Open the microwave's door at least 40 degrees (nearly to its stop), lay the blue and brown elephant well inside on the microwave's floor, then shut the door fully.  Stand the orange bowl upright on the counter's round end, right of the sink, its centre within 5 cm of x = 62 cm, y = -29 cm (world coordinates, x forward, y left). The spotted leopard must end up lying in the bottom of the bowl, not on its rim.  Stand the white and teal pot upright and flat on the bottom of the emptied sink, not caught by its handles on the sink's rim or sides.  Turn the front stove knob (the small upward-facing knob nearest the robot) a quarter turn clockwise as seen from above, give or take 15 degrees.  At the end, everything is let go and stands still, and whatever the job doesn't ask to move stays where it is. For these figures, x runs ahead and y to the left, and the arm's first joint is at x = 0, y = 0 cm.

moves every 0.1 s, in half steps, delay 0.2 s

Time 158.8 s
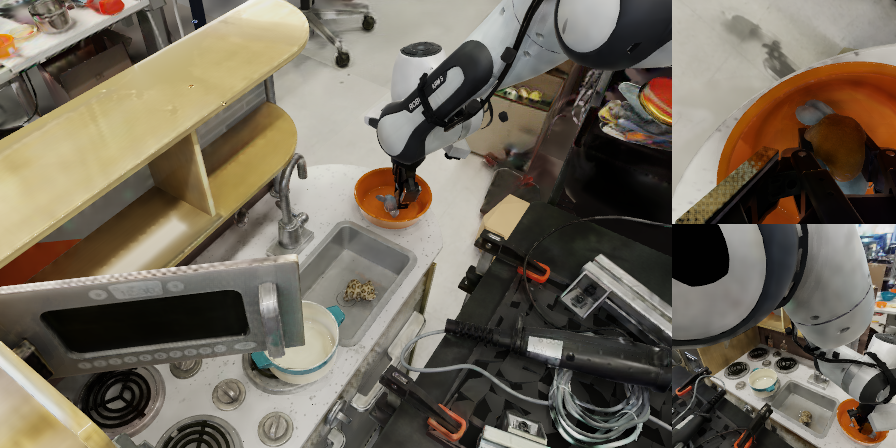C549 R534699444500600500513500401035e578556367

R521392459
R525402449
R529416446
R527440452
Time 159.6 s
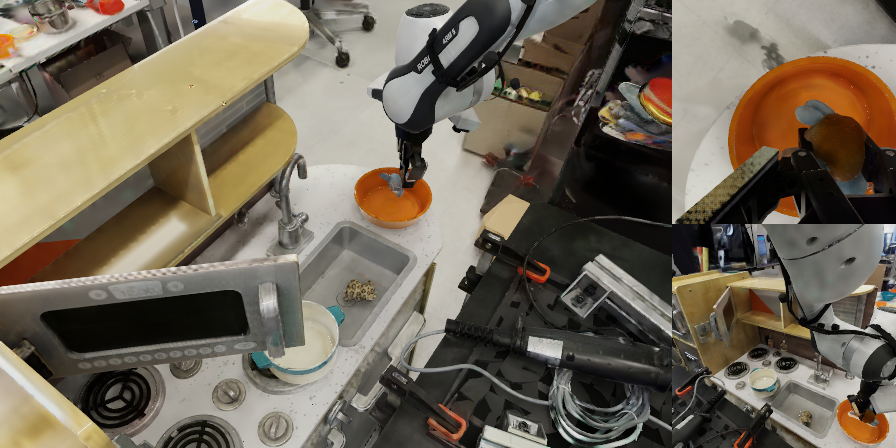C549 R536682441501600499512499401035e579539366

R509482485
R509484483
R507490478
R503498478
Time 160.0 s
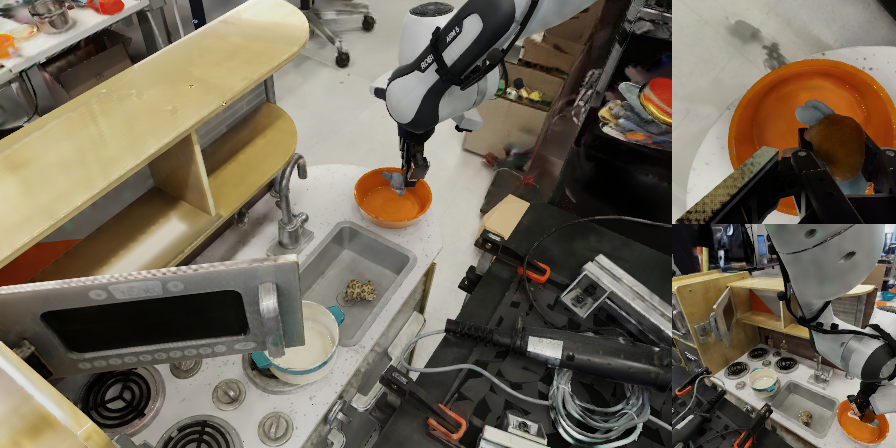C549 R536680441500600501512501401035e580537366

R501504484
R497508490
R496506498
R498504504
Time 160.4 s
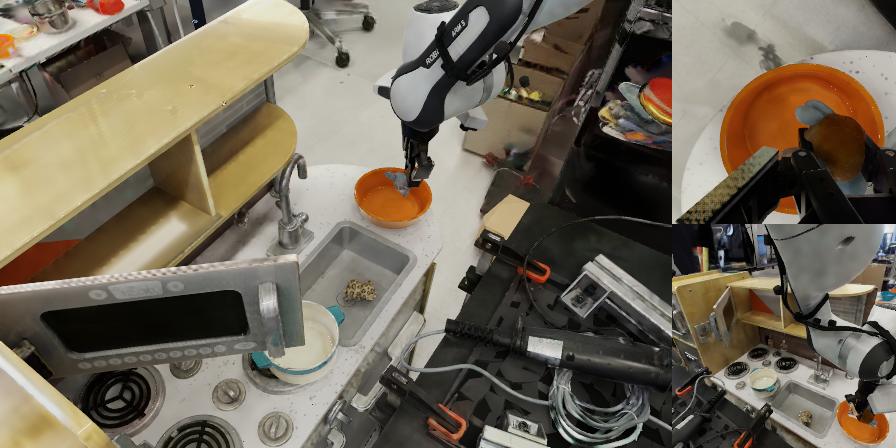C549 R537680438500600499512499401035e580534366

R498504506
R500504508
R500504508
R498504506
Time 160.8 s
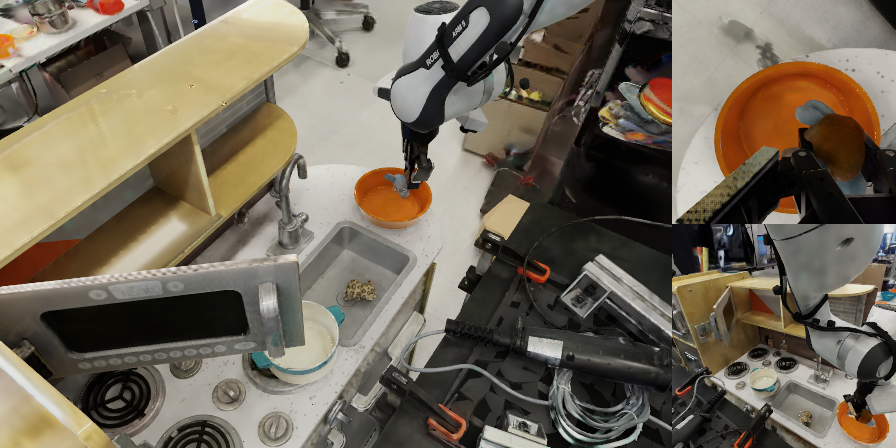C549 R537680438500600499512499401035e580534366

R498504506
R498504506
R498504506
R498504506
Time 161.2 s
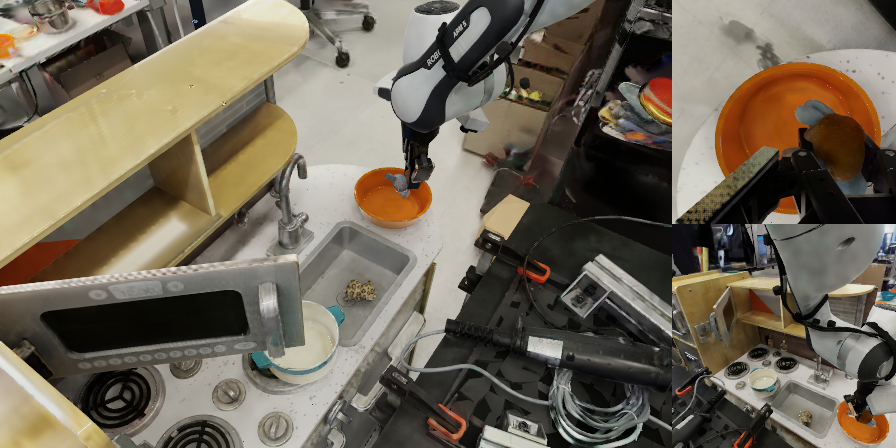C549 R537680438500600499513499401035e581534366

R498506504
R498506502
R500506500
hold
